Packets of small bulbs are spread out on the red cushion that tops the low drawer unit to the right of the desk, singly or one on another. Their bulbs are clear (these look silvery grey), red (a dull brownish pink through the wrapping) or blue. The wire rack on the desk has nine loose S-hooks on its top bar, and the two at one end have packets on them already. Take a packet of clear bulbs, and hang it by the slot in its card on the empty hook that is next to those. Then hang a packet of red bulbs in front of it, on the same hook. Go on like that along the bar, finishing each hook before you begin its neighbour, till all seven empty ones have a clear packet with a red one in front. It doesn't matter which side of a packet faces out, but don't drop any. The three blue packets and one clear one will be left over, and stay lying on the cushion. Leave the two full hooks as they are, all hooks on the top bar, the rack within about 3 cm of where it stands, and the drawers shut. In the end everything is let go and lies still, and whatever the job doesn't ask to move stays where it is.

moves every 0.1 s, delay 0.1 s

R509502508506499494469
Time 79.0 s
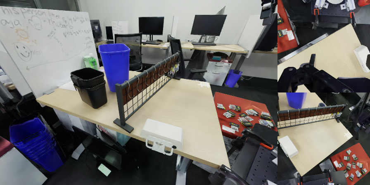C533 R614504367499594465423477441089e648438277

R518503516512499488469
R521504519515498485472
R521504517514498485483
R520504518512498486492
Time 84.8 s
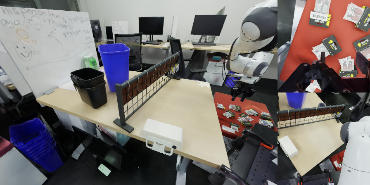C533 R684629417500600500599500484058e613492357

R500499502
hold
hold
hold
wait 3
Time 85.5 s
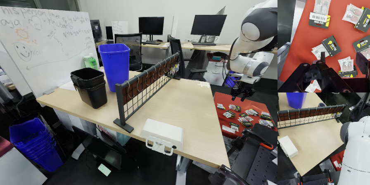C533 R684628418500600500599500484058e613492357

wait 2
R497503499500504500500
R495505497500508500500
R492509494500512499500
R490511492500516499500
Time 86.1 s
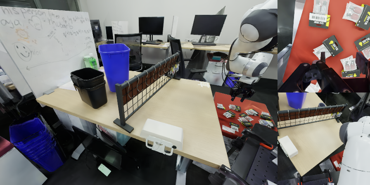C533 R683630417500600500597500476058e612493357

R488513492500518499500
R489514492500517500500
R490514492500517500500
R490515492500518500500
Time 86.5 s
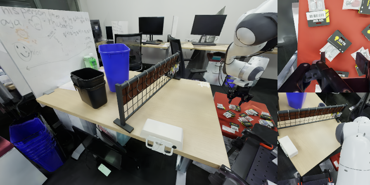C533 R679634414500600499589500455058e609495356

R489516493500518499500
R488518493500517499500
R490522493501515500500
R492523494501513500500
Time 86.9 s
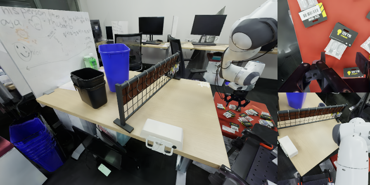C533 R674641411500600499574499433058e606499356

R495521496501511500500e493519501
R497512499500505500500e492515500
R499509501
R499508501
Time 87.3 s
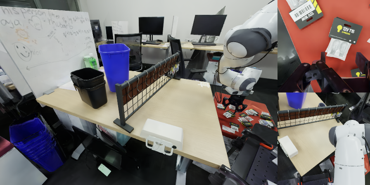C533 R672649409500600500564500423058e604506357

R501511501
R501510500
R500507501
R499506501
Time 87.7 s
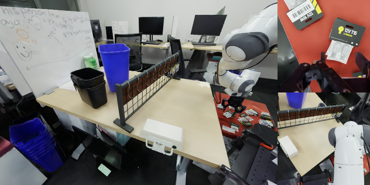C533 R672652409500600499564500423058e604509357

R500508500e497509500
R501507500e497509500
R500505500
R499503501
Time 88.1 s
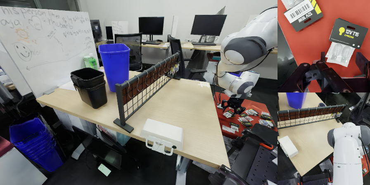C533 R672655409500600499564500423058e603511358

R500502501500500500468
R500502500500500500468
R500501500500501500472
R499501500500501500481
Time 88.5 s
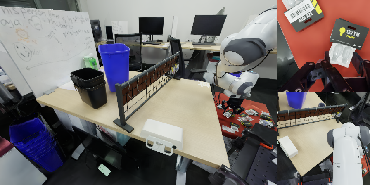C533 R672656409500600499564499423045e603512358

R499501500500500500488
R499501500500500500488
R500500500500500500488
hold
R500492499
R500484499
R498472497503497501490
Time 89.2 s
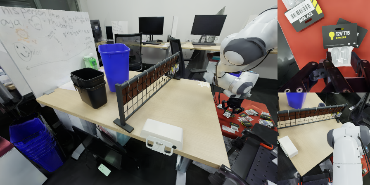C533 R672655409500600500564500423038e603511357

R496466495505494501490
R494463491509491502490
R493462489511488502490
R491462487512487501490
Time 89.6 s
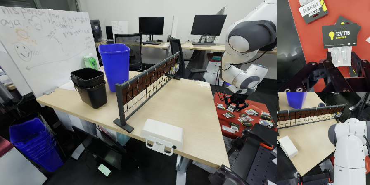C533 R671642408498600508572507431038e602498354

R491462485511488501490
R488464485512488500490
R488464483512488500490
R488464481513488499490
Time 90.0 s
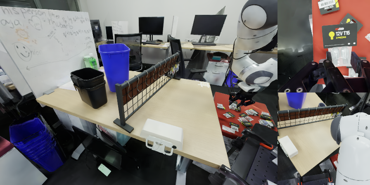C533 R667629404495597522582517445038e601483348

R486465481512488499490
R488471483511491499490
R490477485508493500490
R495488493505496500490
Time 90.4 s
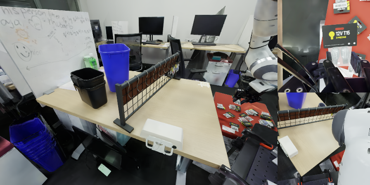C533 R662614396492592538590523463038e601468336

R498496498
hold
hold
hold
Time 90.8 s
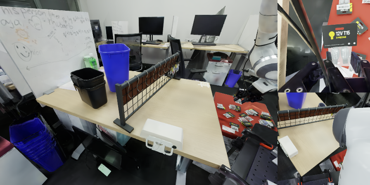C533 R661612395491591540591524466038e601466334

hold
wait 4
R483493513502492499490e497497494
R438475544507471498490e492488480
R380448572514448496490e489476461
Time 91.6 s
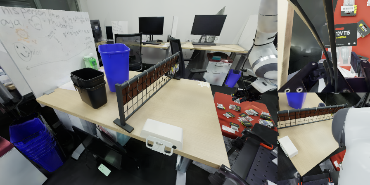C533 R659612397490591541593524471038e601466334

R414458548510465497490e494481470
R403450537512463496490e498481468
R376437530519445494490e503480467
R394439531515463498490e504481470
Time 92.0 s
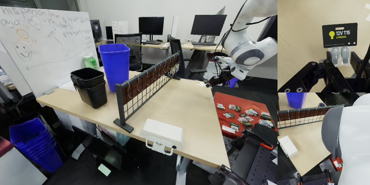C533 R611591421463583542587515547038e597458320

R422453507512475495490e503486474
R454476496509475496490e504493489
R460470506507486502490e507493491
R495493500
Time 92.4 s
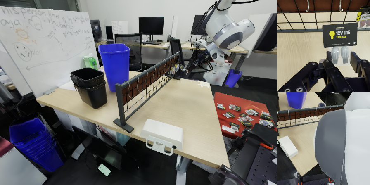C533 R576571427449577538560500580038e597453310

R509507497
R501498502
R499497502
hold
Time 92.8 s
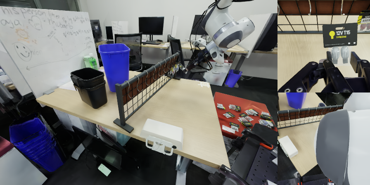C533 R576571427449577539560500580038e598452310

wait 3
R497501506
R493503511
R490505516
R490507516
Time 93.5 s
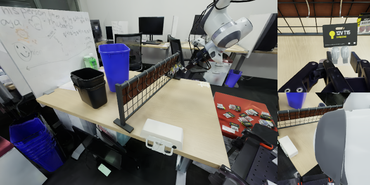C533 R575571430449577538560500580038e597453311

R490505515
R490504515
R492504512
R493506508
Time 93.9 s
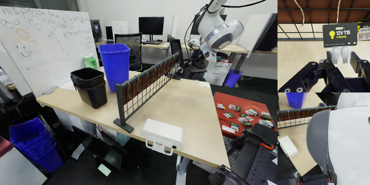C533 R572573434449577538560500580038e592457314

R495506504
R496506504
R497507504
R496508504
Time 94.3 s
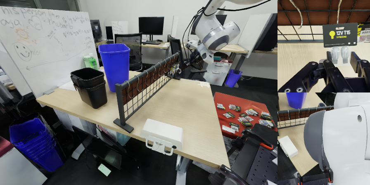C533 R570575436449577538560500580038e590460316

R496507504
R496507504
R495508505502500503490
R494510506504500505490
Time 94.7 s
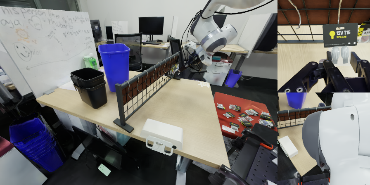C533 R569577437449577538560500580038e589462317

R494511507506500508490
R493510507506500508490
R493509506506499508490
R496506504504500504490
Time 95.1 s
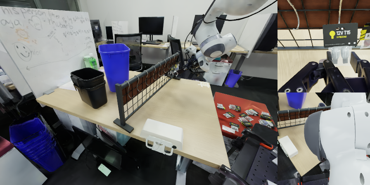C533 R566581439442568544560501580038e588465320

R496504504504500504490
R494503504504500505490
R494505505505500506490
R496507506505500505490
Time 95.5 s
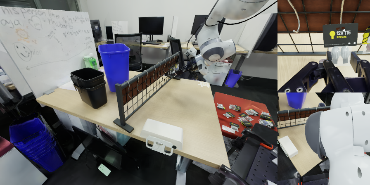C533 R564583441437562547560501580038e587467322

R495504505504500504490
R497502503502500502490
R499501502
hold
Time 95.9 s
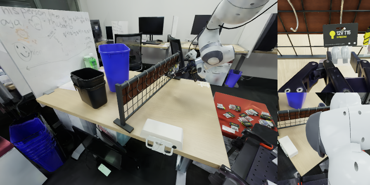C533 R563584442435557549560500580038e587469324

hold
hold
R500500501500500500515
R500500501500500500515
R500500501500500500515
